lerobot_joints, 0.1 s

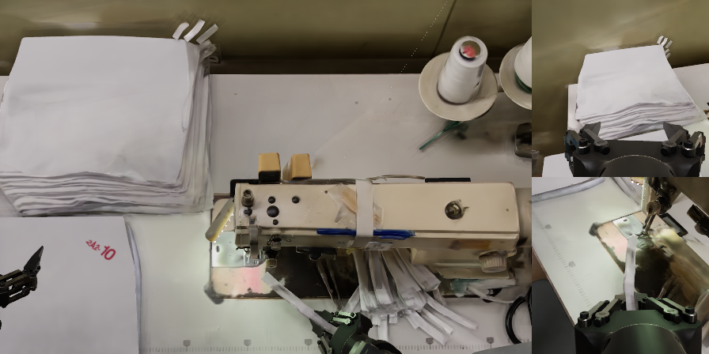R joints 18 33 -116 124 59 -5 37, 327 -112 48, 49 42 -77, 81 -54 23, 15. L joints 105 -37 -56 -125 -52 34 2, 413 337 210, 77 -22 -60, -26 -97 1, 89. Camera 114 -30 1335, 33 0 -94, -1 -100 0
{"right_j1.pos": 18.2, "right_j2.pos": 33.2, "right_j3.pos": -116.2, "right_j4.pos": 123.7, "right_j5.pos": 59.0, "right_j6.pos": -5.2, "right_j7.pos": 36.7, "right_grip.pos": 17, "left_j1.pos": 104.6, "left_j2.pos": -37.2, "left_j3.pos": -56.4, "left_j4.pos": -124.8, "left_j5.pos": -51.7, "left_j6.pos": 34.2, "left_j7.pos": 1.9, "left_grip.pos": 100}

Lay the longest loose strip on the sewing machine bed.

{"right_j1.pos": 14.7, "right_j2.pos": 40.1, "right_j3.pos": -111.4, "right_j4.pos": 121.2, "right_j5.pos": 63.5, "right_j6.pos": -6.6, "right_j7.pos": 40.8, "right_grip.pos": 0, "left_j1.pos": 104.6, "left_j2.pos": -37.2, "left_j3.pos": -56.4, "left_j4.pos": -124.8, "left_j5.pos": -51.7, "left_j6.pos": 34.2, "left_j7.pos": 1.9, "left_grip.pos": 100}
